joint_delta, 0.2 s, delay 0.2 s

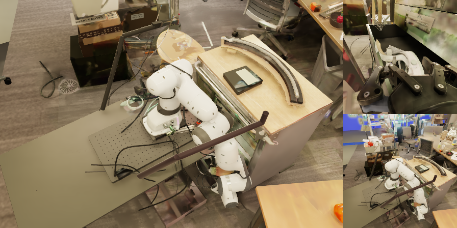R joints -79 94 2 -74 33 99 5, 241 205 -395, -88 38 -29, 38 92 4, 69. Camera 895 -504 1239, -54 31 -78, 50 87 0

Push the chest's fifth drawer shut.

R388493469455526483457468
